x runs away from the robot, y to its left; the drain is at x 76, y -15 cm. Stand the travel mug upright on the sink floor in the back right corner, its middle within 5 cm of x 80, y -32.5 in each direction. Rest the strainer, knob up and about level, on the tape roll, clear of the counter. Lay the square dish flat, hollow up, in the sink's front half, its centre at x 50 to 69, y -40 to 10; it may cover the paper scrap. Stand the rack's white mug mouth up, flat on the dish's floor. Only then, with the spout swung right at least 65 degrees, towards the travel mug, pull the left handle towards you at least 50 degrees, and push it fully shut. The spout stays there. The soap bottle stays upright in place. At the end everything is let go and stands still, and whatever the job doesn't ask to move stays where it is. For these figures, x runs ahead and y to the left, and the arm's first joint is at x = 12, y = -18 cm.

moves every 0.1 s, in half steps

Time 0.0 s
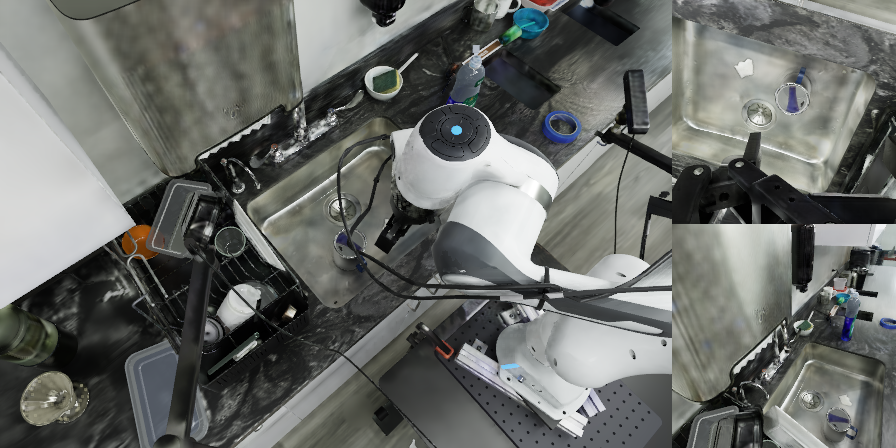C563 R531674342500598520440516421084e639609274

R497526508498504501500
R494554517497506503500
R486596531495512504490
R482628541494518507490
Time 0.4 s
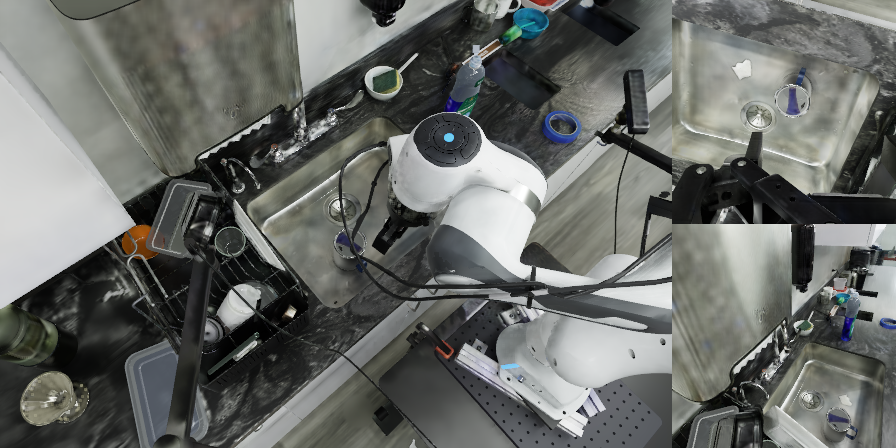C563 R530682344499598519438515423078e636608275

R478652549490522508485
R477662552490524508493
R478666554488524509486
R475666553488524509493
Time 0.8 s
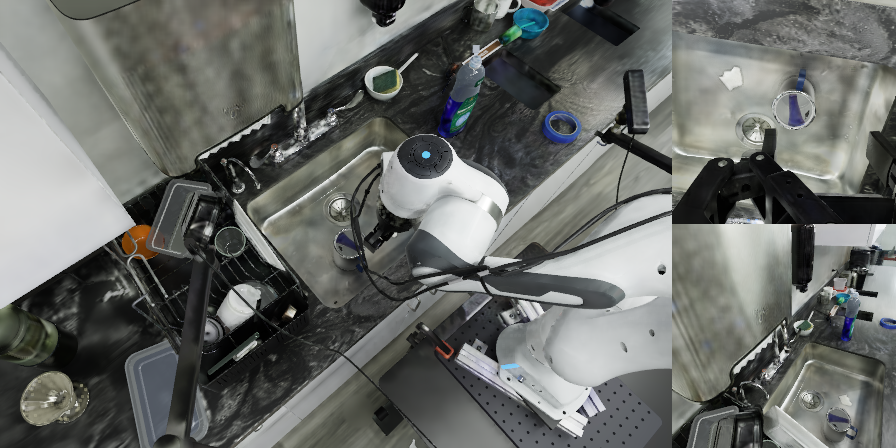C563 R528706352497599515431509429062e626604282

R474666553490524508488
R473666551490524508494
R471668548490522506490
R471672546491520505495
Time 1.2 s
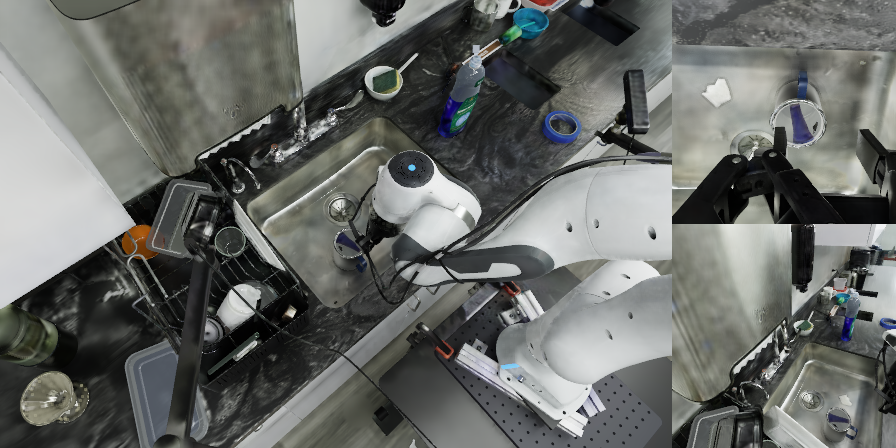C563 R525730359495599511423503436050e611601297

R473668541493514505494
R473664534495512504500
R475636525496508501500
R474608521496506501500
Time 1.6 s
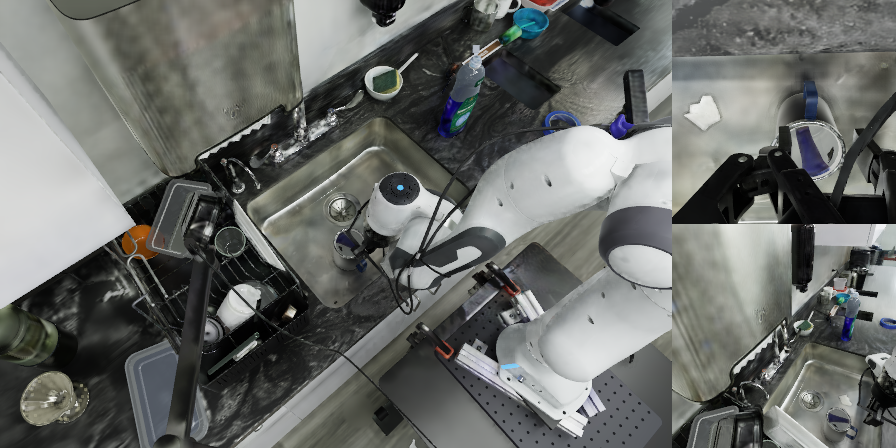C563 R524754363495599509420501440046e595604316

R478564519
R479530519
R482508515
R485496512
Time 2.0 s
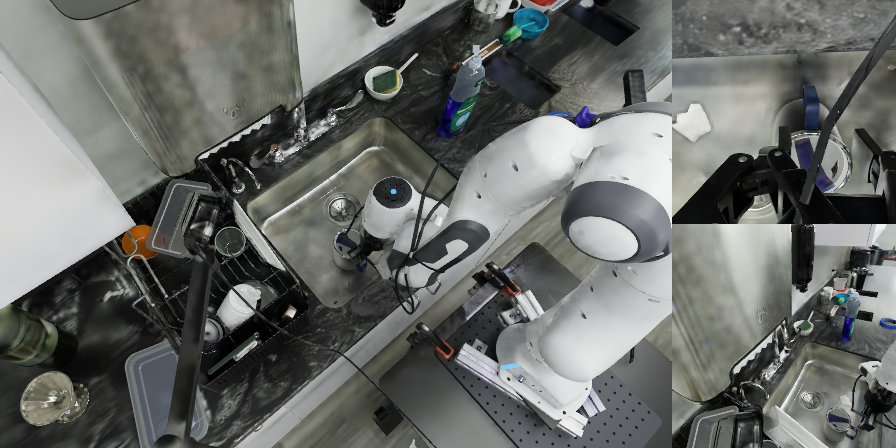C563 R522760364495600507420500440046e589608324

R491494510
R492494507
R496496506
R497498503
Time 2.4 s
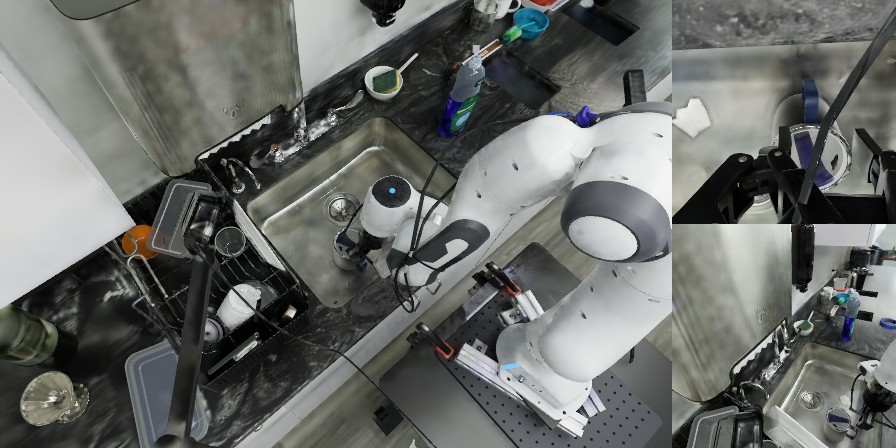C563 R521760365494600508419500441046e589608324

hold
hold
hold
hold
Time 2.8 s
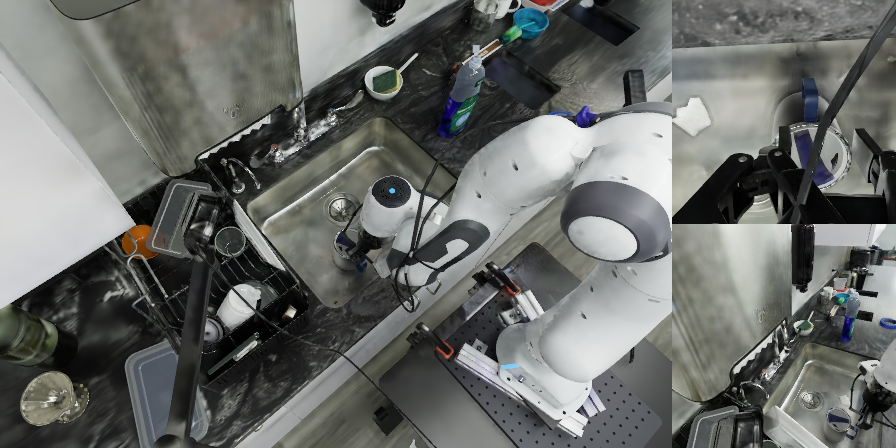C563 R521760365494599508419500441046e589608324

R499520503
R499538503
R497564503500496500500
R495582504
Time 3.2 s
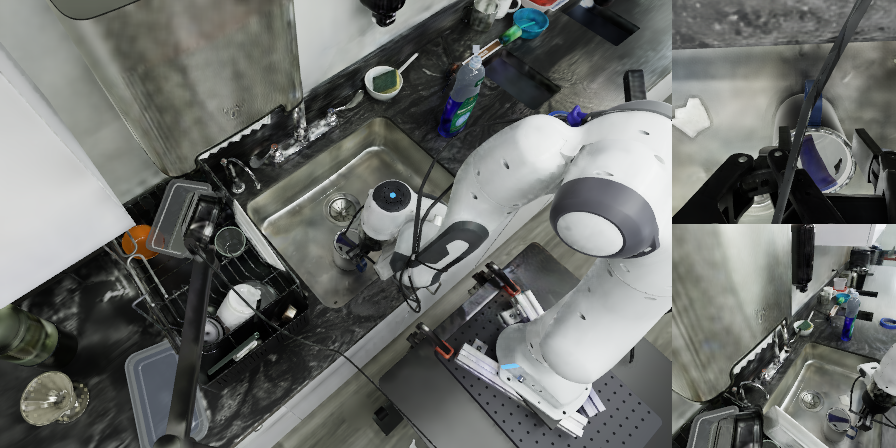C563 R521762365494599510420501441046e587609326

R491592505
R490596506498496501500
R488590507
R490584506
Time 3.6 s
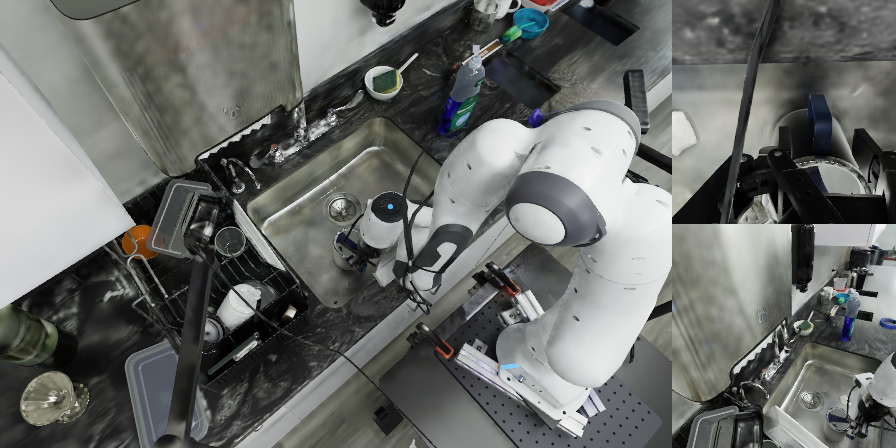C563 R521775366493599509421500439046e578616332

R490558506
R491534505
R491514505
R495504504
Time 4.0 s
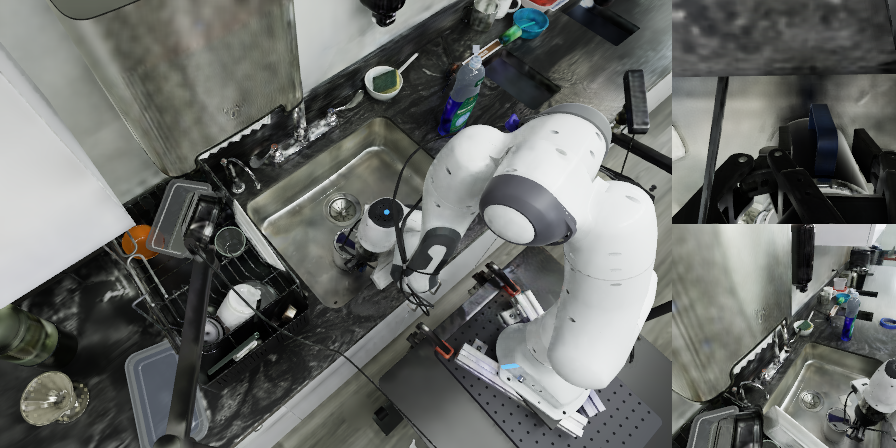C563 R520782366493599509421500439046e572621335

R497500503
hold
hold
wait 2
R500502500500498500460
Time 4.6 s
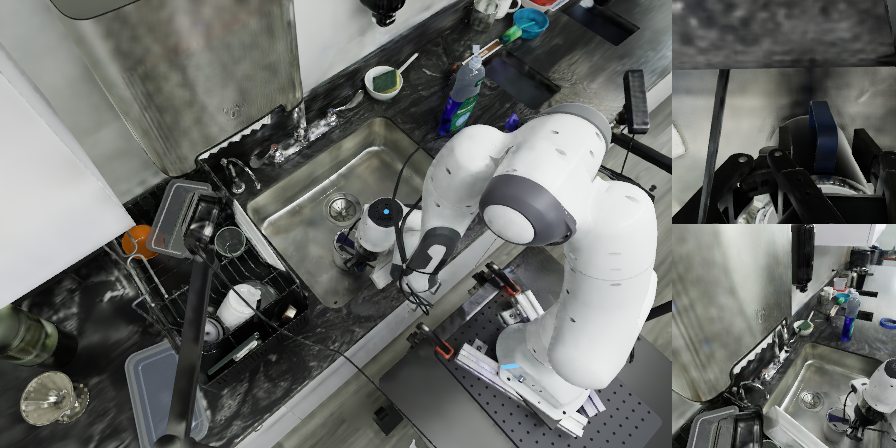C563 R520782366493599509421500439046e572621335

R500502500500498500460
R500502500500498500460
R500502500500500500467
R500500500500500500475
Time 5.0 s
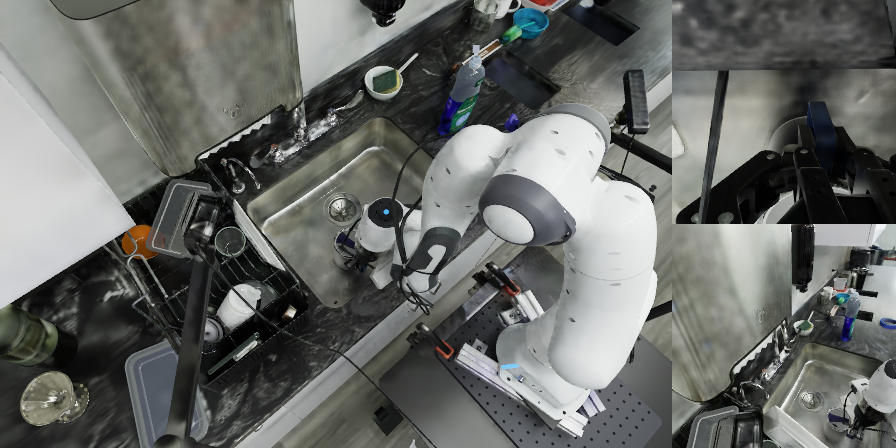C563 R520782366493599509421500438016e572622335

R500500500500500500484
R500500500500500500485
R500500500500500500485
R500500500500500500486
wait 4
R501476502
R501452502
R505426524
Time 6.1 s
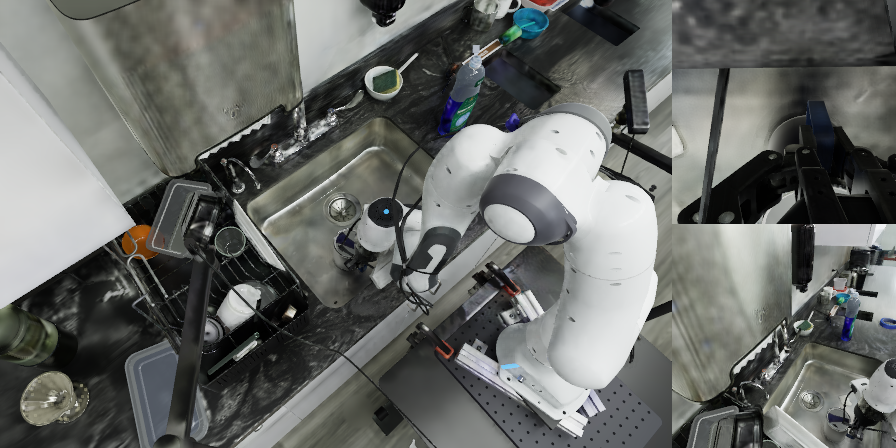C563 R520781366493599508421499438015e573621335

R511402545499504498490
R526410589499506498490
R536428619501508497490
R543454638501508497490
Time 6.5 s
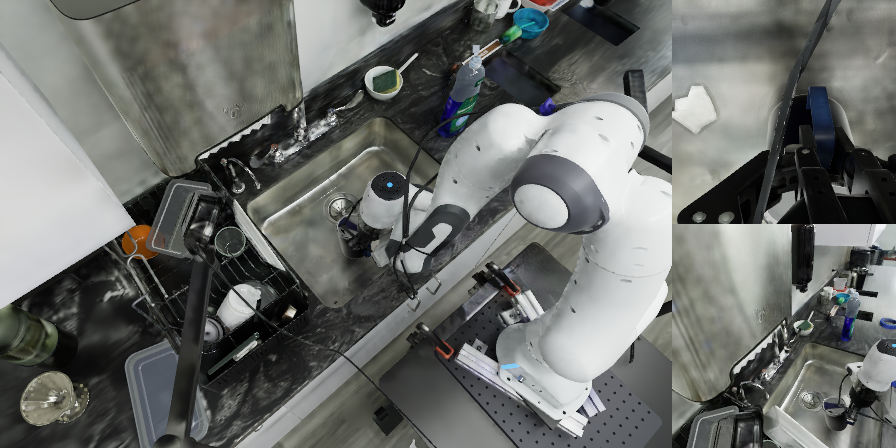C563 R522772379493599509418500442015e582617338

R542474640499508498490
R535486639497508499490
R527492640497508499490
R520496640496508500490
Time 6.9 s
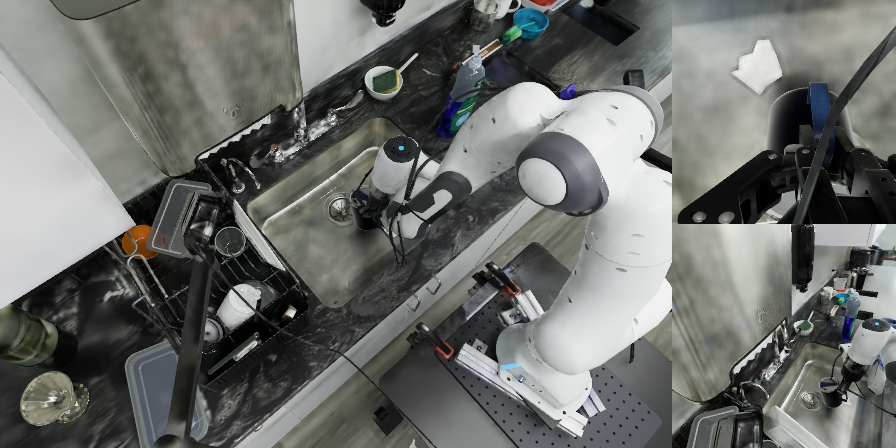C563 R530770401495599510415501448015e587619345

R518496641496508500490
R517496644496508501490
R517496644496508501490
R515496644496508501490
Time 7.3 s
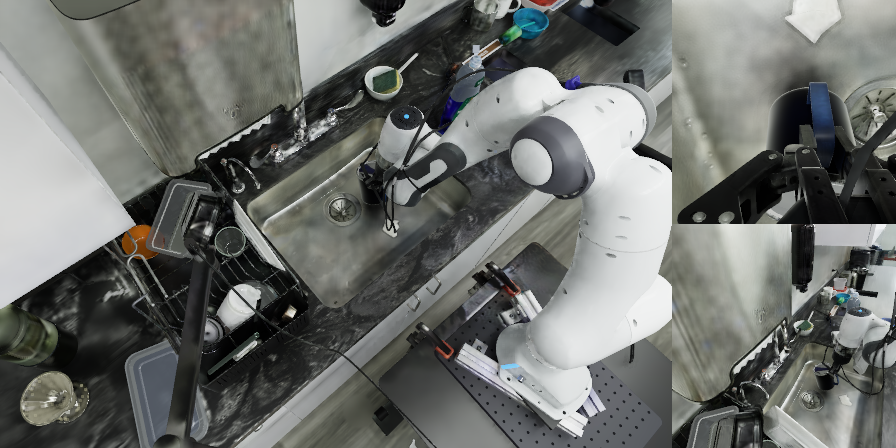C563 R535770423496599511412501453015e590624353

R516496646494508502490
R512504637494508502490
R511512627494506502490
R502526587
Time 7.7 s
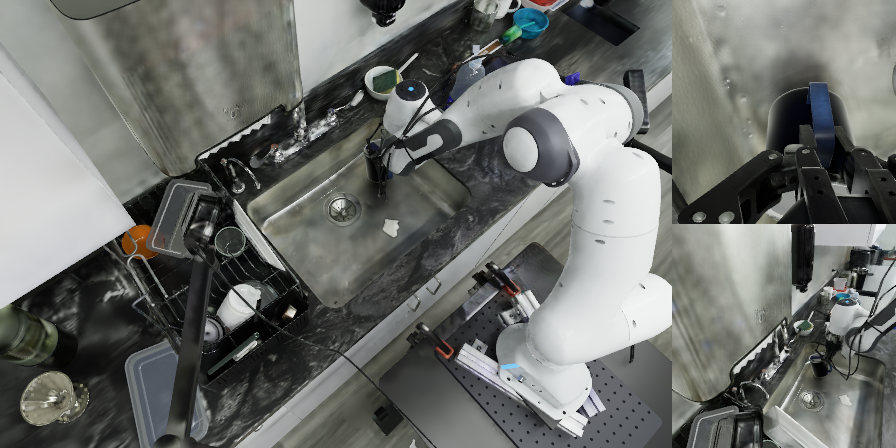C563 R540772443497599511409501458015e591632361

R495538553
R491540521
R490538502
R496532491
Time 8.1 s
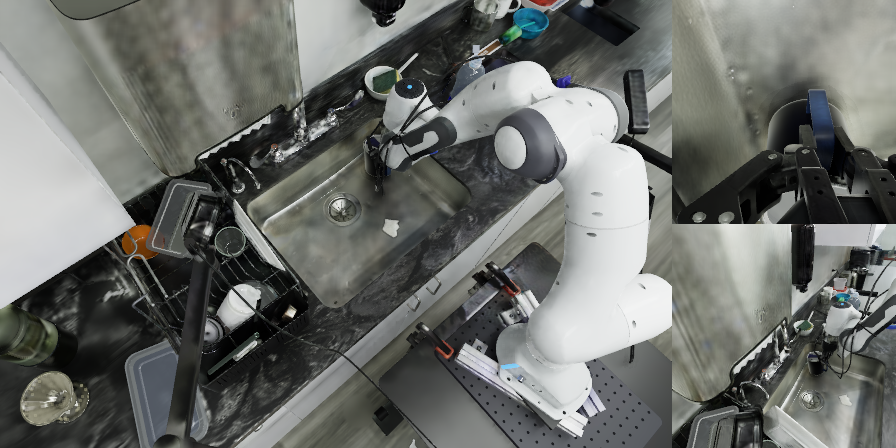C563 R540777447497599510409501459015e591637365

R500500500500500500490
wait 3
R502506495
R506510487
R508516482
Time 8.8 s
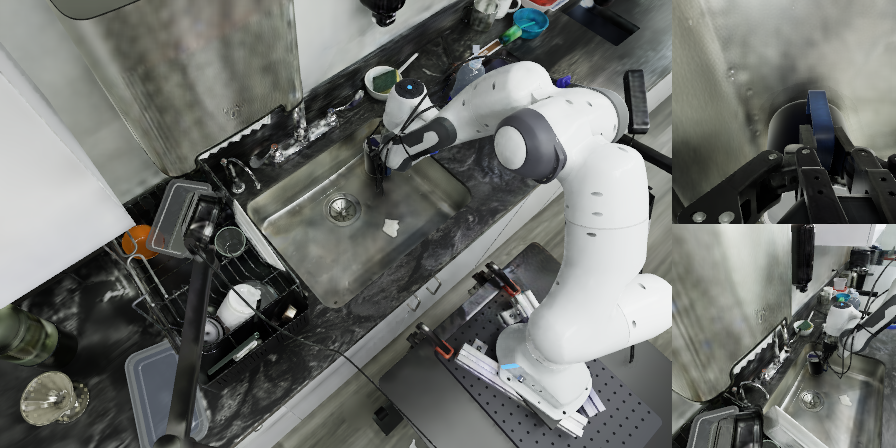C563 R540777447497599510409501459015e591637365

R511520479
R510524477
R508524477
R507524478
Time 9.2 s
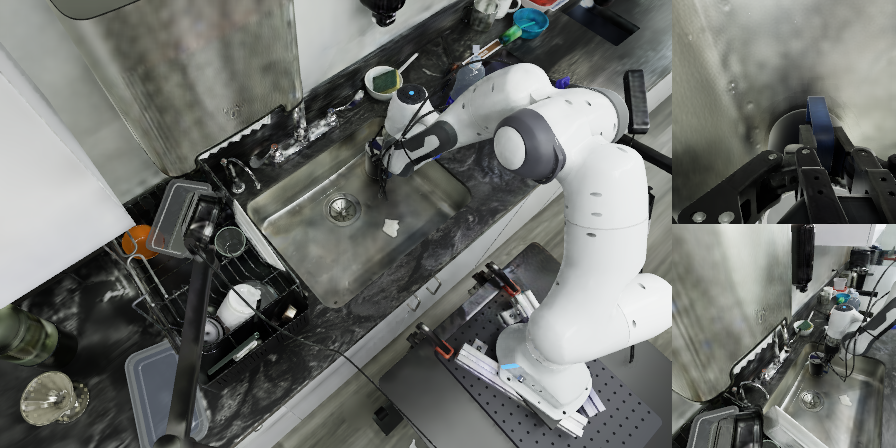C563 R542779444497600509409501458015e591637365

R505522481
R503518486
R500512489
R500508494
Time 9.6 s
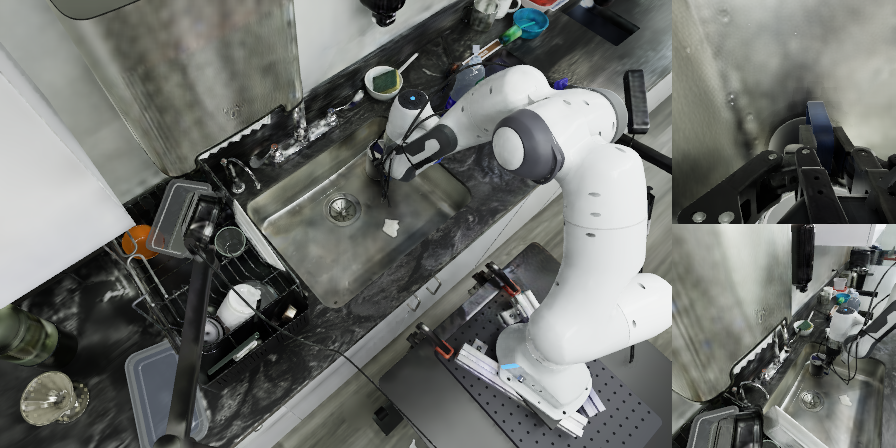C563 R543782442497600509409501458015e591637365

R499504496
R497502497
R497502497
R497502497
R497502497
R497502499501500502522
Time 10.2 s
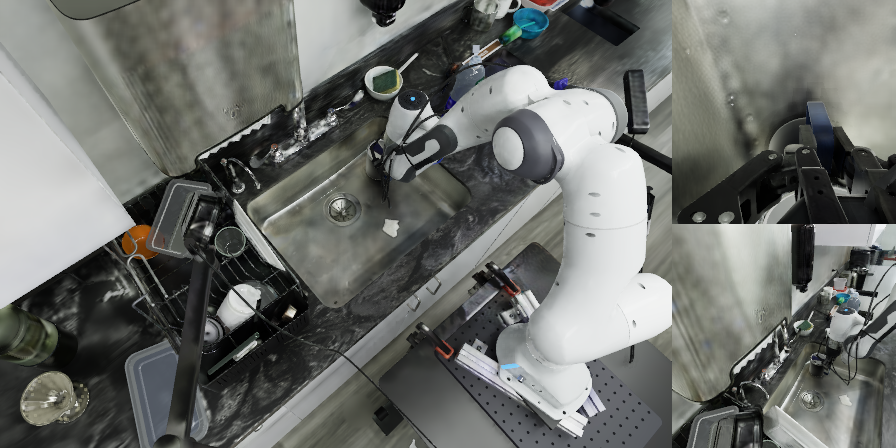C563 R543782442497600509409501458015e590638365

R497502499501500502522
R497502499501500502521
R500502496500500500513
R500498496500500500505
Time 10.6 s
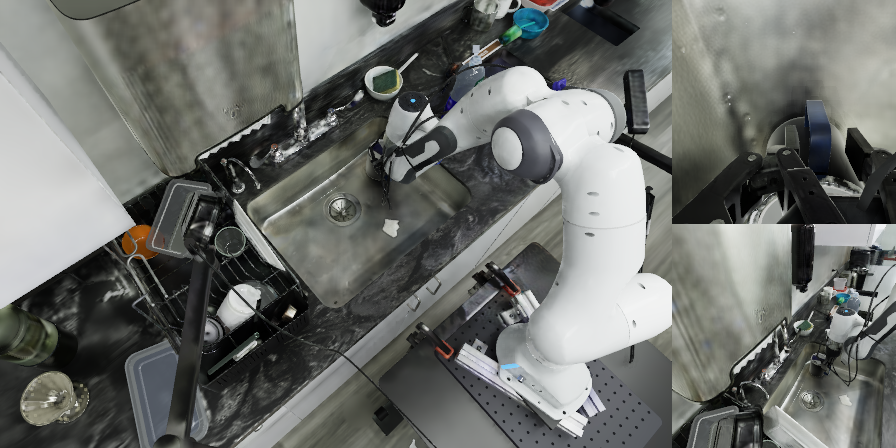C563 R542783442496599510409501458037e590638366

R501496497
R501494497
R501494497
R501496497
R501494497
R501494497
R501496497
R507476484
R513456473
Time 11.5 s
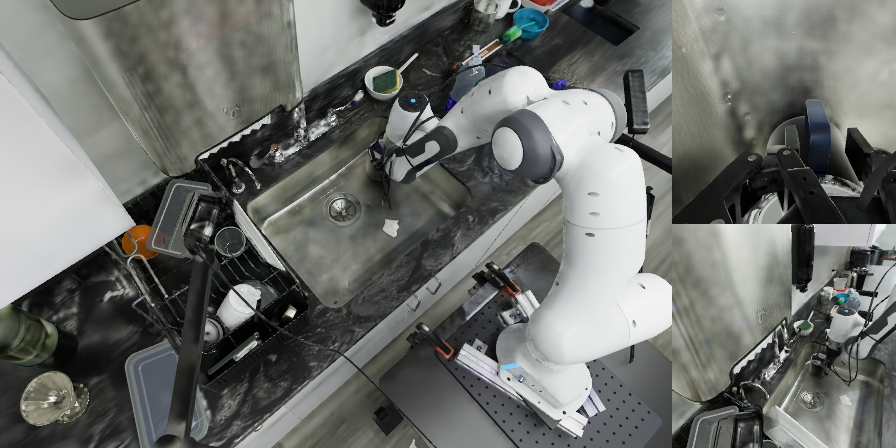C563 R542782442496599510409501458037e591637365

R516430457497502499500
R519412445
R491434443484514498500
R463464444472522494500
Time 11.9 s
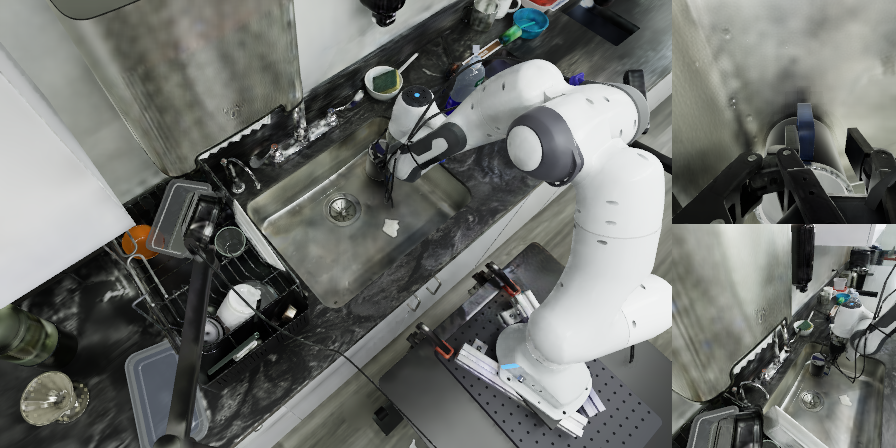C563 R543772436497600508408501461037e592630360

R432498453463530493500
R412526466459532494500
R400542479457534495500
R392556488457534495500
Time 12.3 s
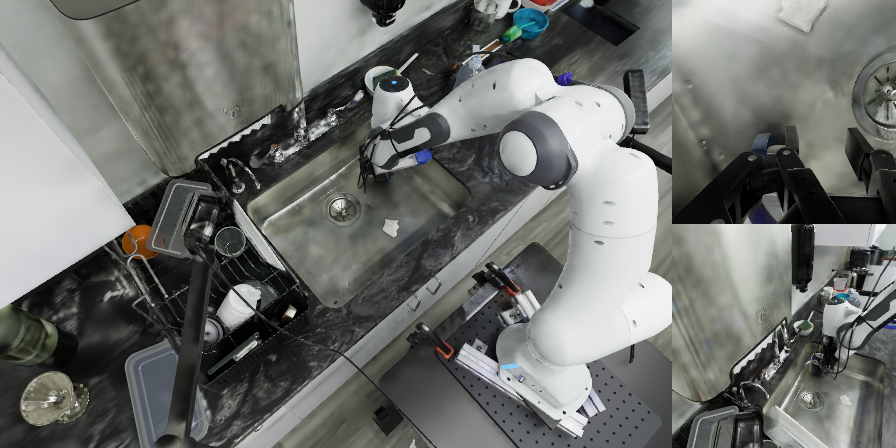C563 R533771428502599490403499476037e588633360

R390562493457536495500
R386564495457536495500
R388574492458534497500
R389582490458532497500
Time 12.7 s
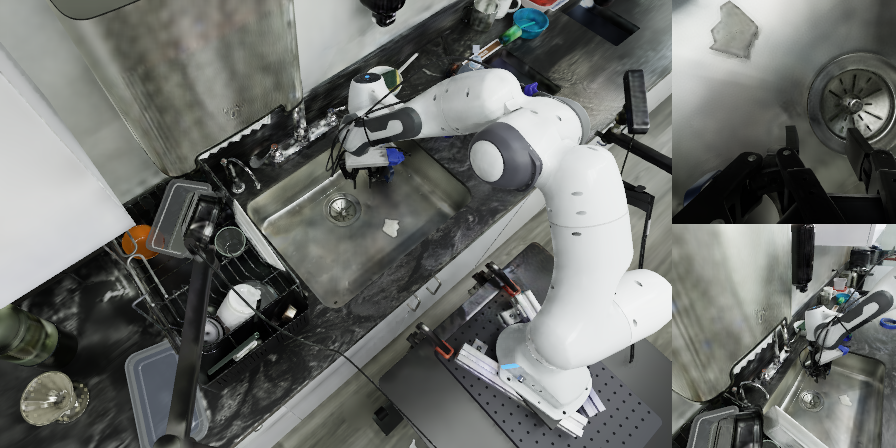C563 R519778424502595470400500493037e581647367

R407592487468526500500
R425600484475520501500
R446602482484512502500
R460596481488508502500
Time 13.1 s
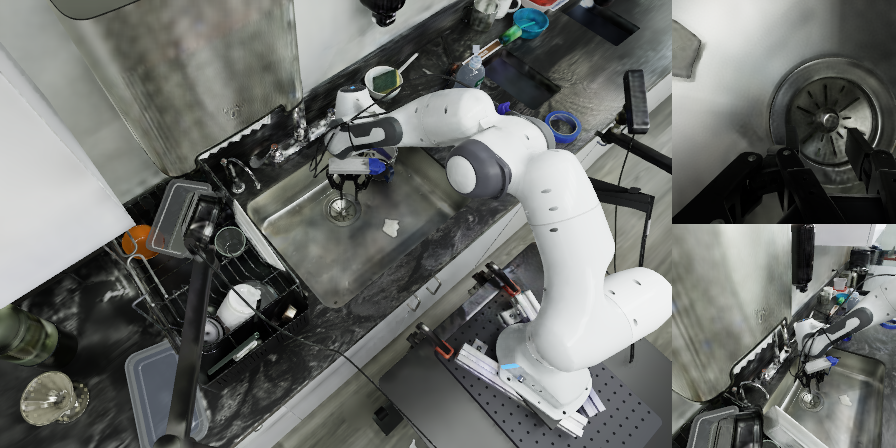C563 R511791421500592461400501502037e576663370

R469586482491506504500
R472578483493504503500
R475554490495504504500
R476536499498504505500
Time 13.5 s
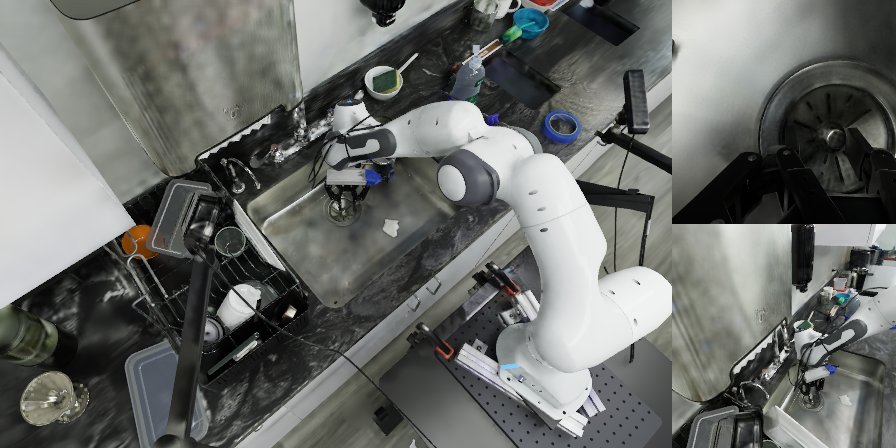C563 R510801418501591458400502503037e574670371

R477520502
R480512504
R482510503
R483512500
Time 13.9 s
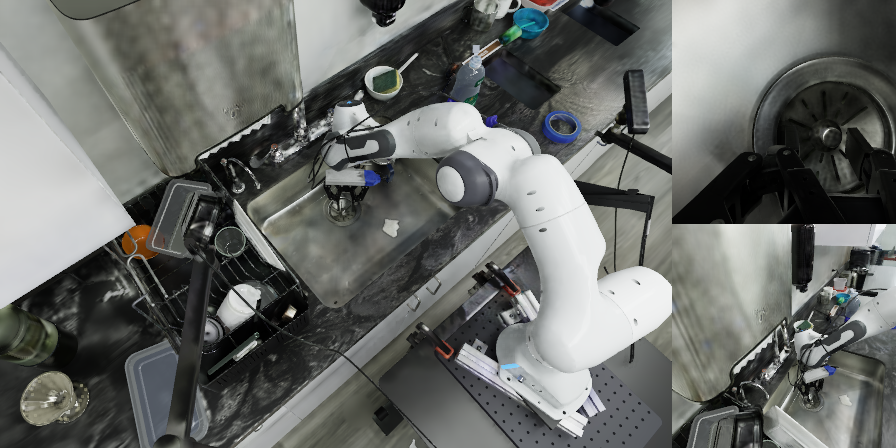C563 R509801419500591458400501504037e574671371

R485512499
R491512499
R496508501
R501504502
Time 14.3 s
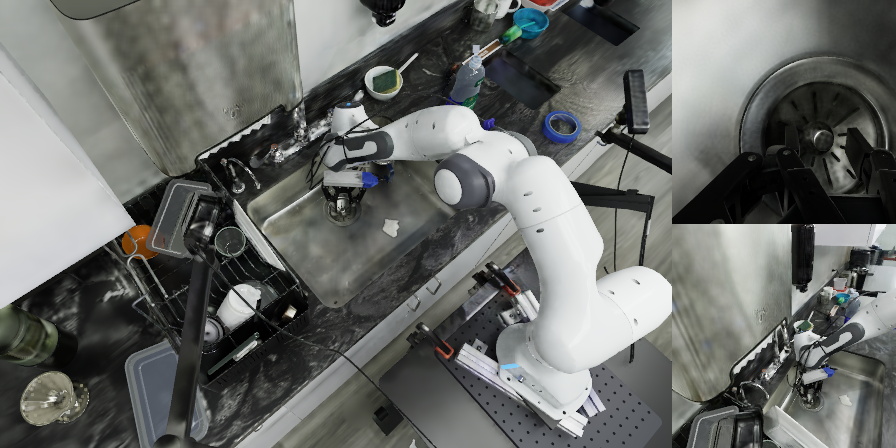C563 R507803418498591458400500505037e573673371

hold
R503498503
hold
R503498501500498500464
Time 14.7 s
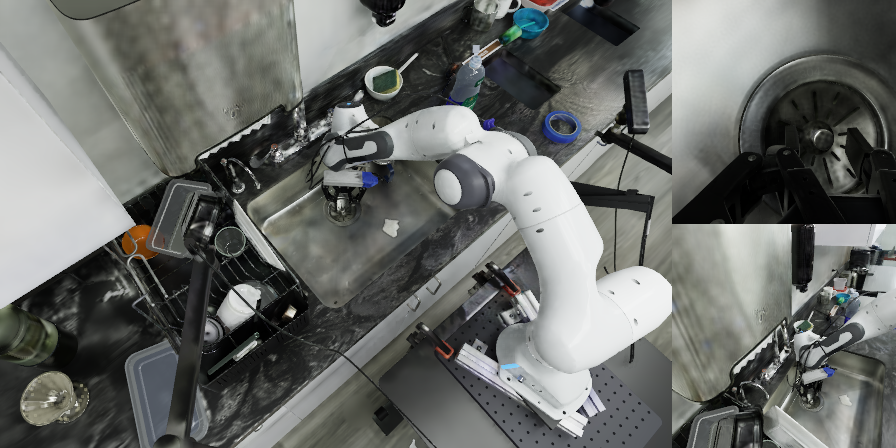C563 R507803418498591458400500505035e573674371

R503500501500498500464
R502500499499498498467
R501500497499498498476
R502498495499498498484
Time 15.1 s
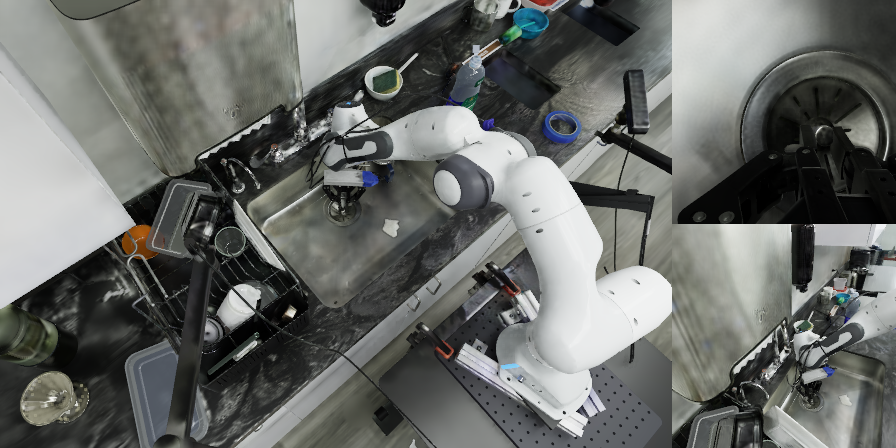C563 R507803419498591458400500504015e573674371

R500498496500498500486
R500498496498500501486
R500498496498500501486
R500498496
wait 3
R501474497
R501448497
R503408497
R504372494500498500490
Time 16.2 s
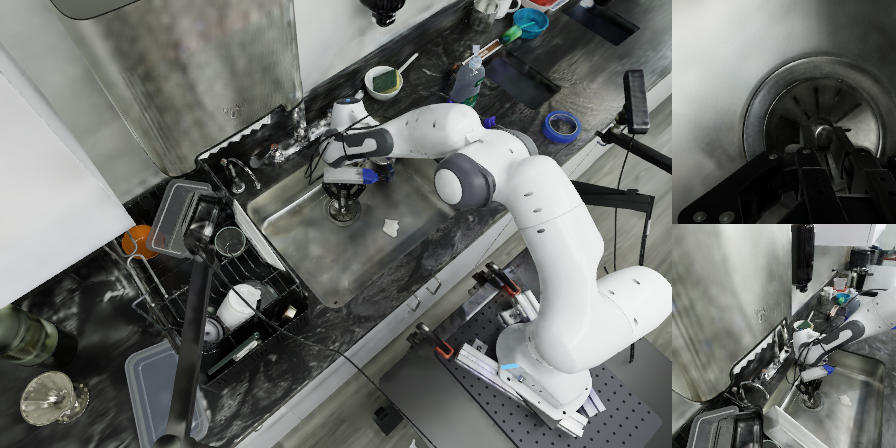C563 R507798419498591458400500504014e573670371

R519344482500492500490
R537330468499486498490
R568328448499474498490
R592332432499466498490
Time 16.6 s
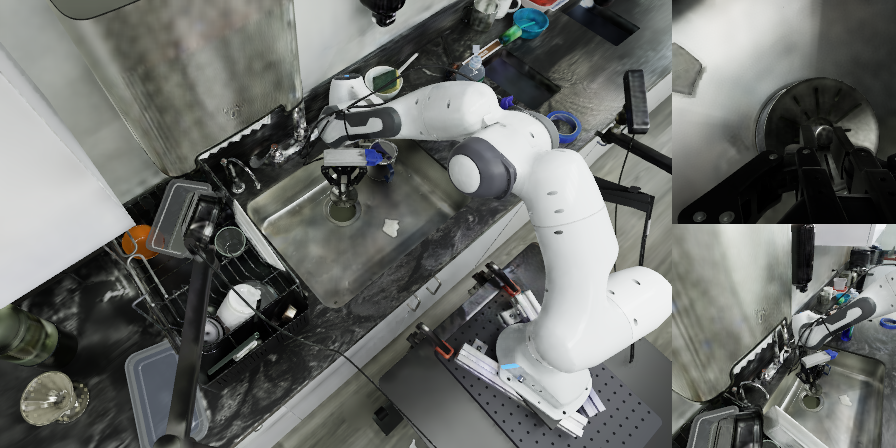C563 R507778419500590457400499498014e575656368

R614338423501458497490
R628344420503454497490
R646354428503454497490
R660362436505456496490
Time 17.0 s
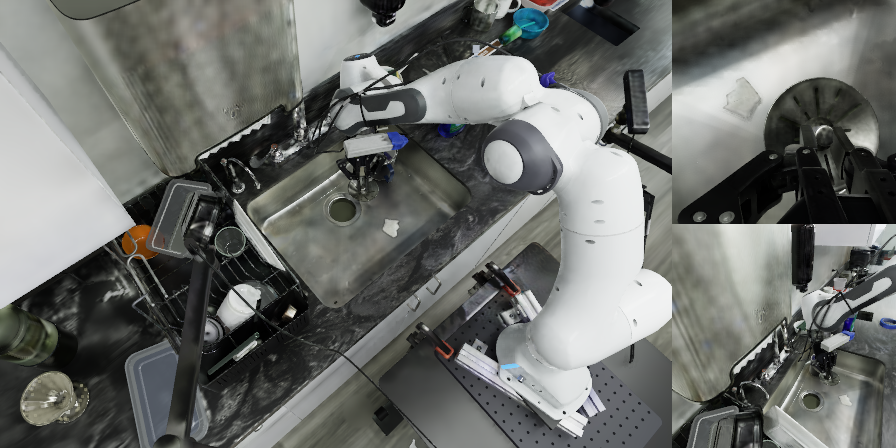C563 R522753410509590457404498474014e584633359

R674378451505458496490
R683390463505460496490
R690404475506462498490
R692416485506464498490
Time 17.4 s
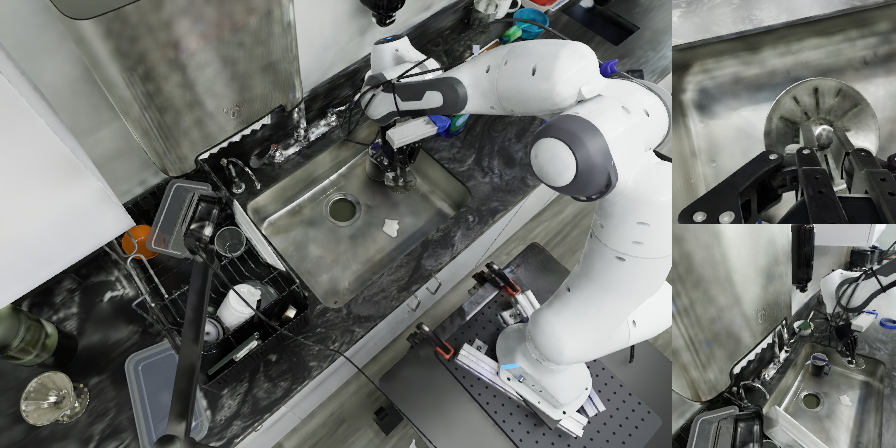C563 R546737407517590460411497455014e595618347

R695424493507466497490
R694428497507468497490
R691430499507468497490
R687428500506468498490
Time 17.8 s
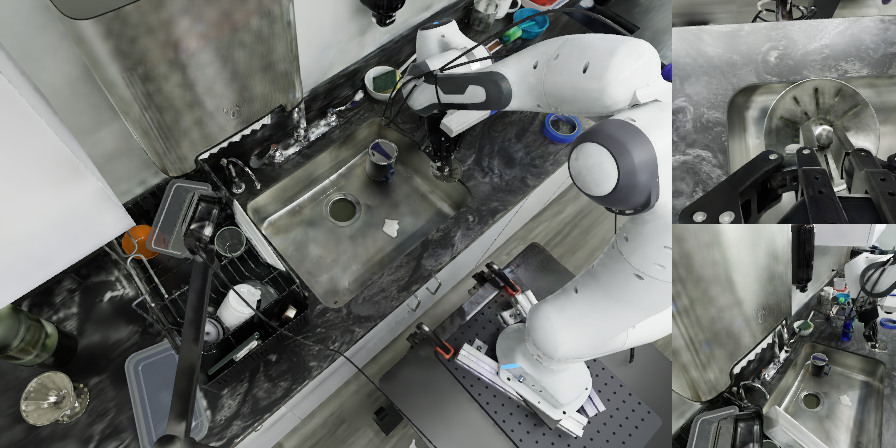C563 R573727408523590463419497442014e603610337

R686434509506468498490
R683438517505470496490
R680452537505474496490
R674466555505476496490
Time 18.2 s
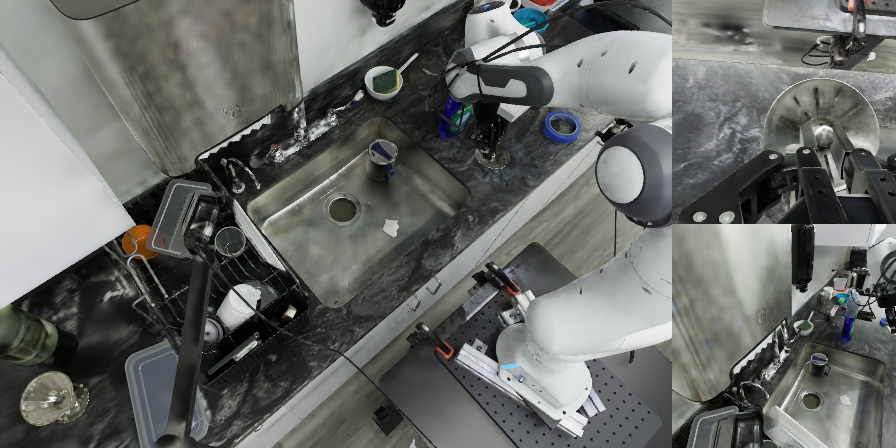C563 R600719413528590467427497432014e609606330

R662486579505482496490
R649502603506486498490
R631520632506492498490
R619538651504496499490
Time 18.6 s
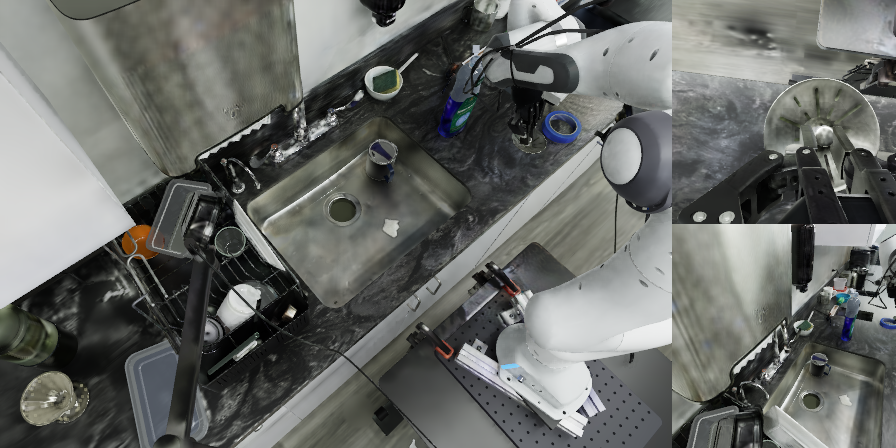C563 R622717424529591469430498428014e613608335

R613550664
R610556672502498495490
R611558676502500495490
R612554677
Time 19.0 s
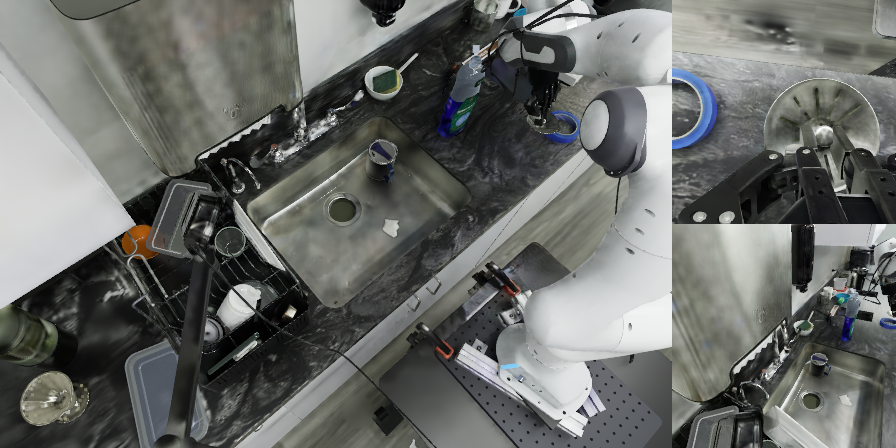C563 R638725445528591470430498429014e616620353

R612550671500502496490
R610546667
R596540647
R581536631
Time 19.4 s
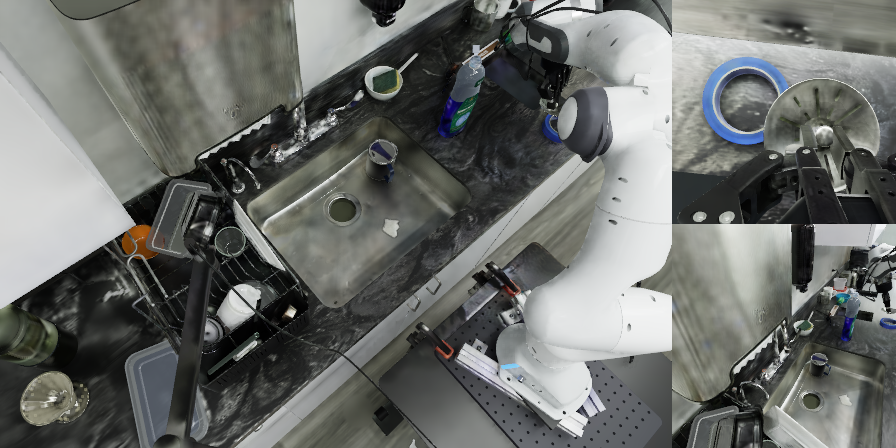C563 R652731462529591469429498429014e621636369

R550522596
R528510566
R512502542
R506494528
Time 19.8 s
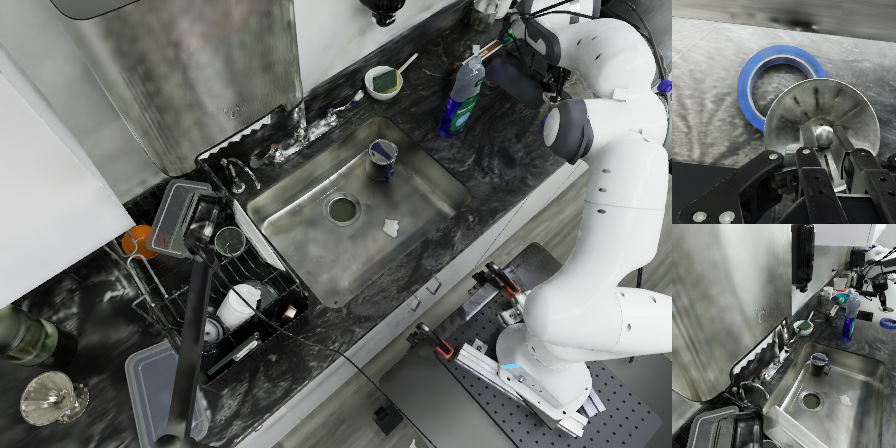C563 R657735472529590468429498429014e623652377

R505492519
R506492515
R506496510
R507500506
